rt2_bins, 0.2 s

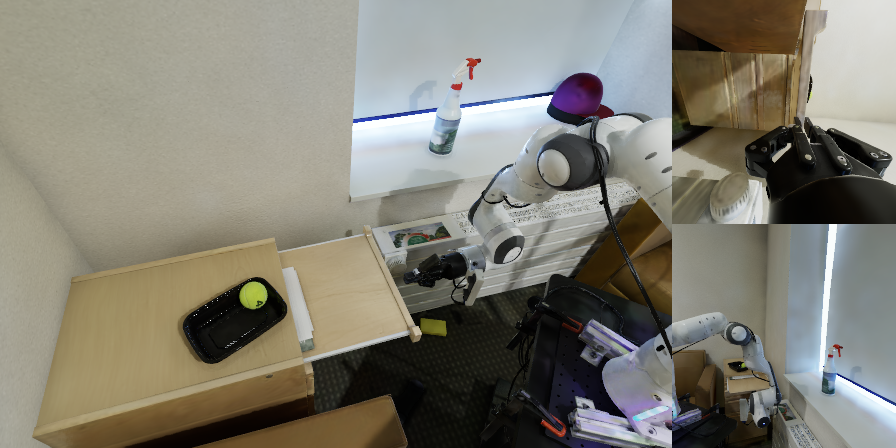R 523 -102 -47, 67 74 -4, 3 2 100, 15. Camera 387 560 822, 35 -61 -71, -86 -51 1

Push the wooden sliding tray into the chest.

0 130 130 128 128 128 127 212
